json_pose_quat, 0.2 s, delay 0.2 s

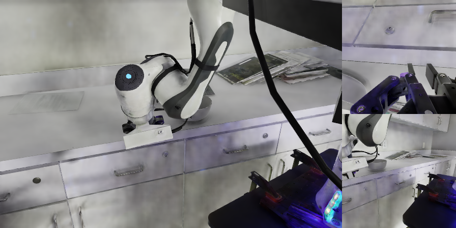R 545 268 28, 46 -36 -81, 40 90 -17, 25. Camera -155 640 504, 74 -50 -45, -56 -83 0
{"arm": {"position": [0.545, 0.268, 0.028], "rotation": [0.275, 0.172, 0.935, -0.143], "gripper": 0.025}}

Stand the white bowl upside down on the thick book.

{"arm": {"position": [0.575, 0.189, 0.125], "rotation": [0.407, 0.216, 0.862, -0.213]}}
